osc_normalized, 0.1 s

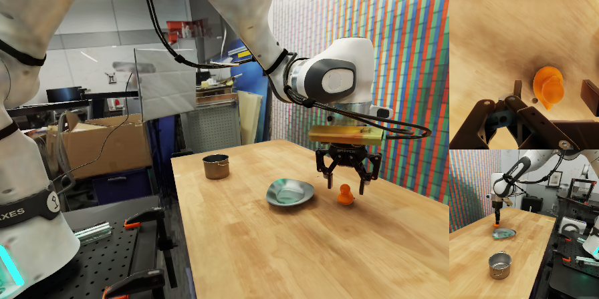R 680 44 43, 0 0 -100, -67 74 0, 63. Camera 308 -441 334, 15 95 -28, 98 -19 -10

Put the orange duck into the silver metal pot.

[0.000, 0.000, 0.000, 0.000, 0.000, 0.000, -0.22]
